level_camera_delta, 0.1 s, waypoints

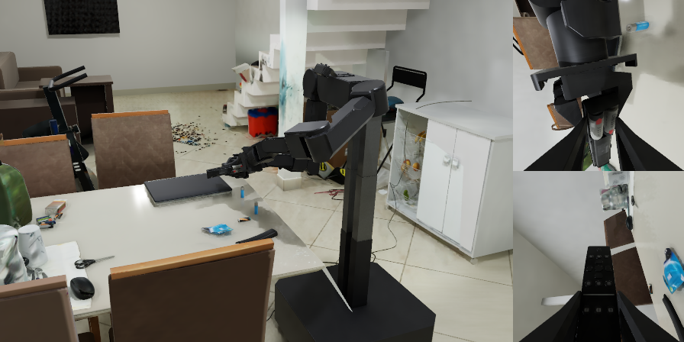R -117 647 1786, -62 -8 -78, 12 97 -19, 35. L -65 632 1783, -57 57 59, 26 81 -53, 28. Camera 813, 0 34 94, 100 0 0

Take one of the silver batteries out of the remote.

R502498497500499501465 L500502505501500500501
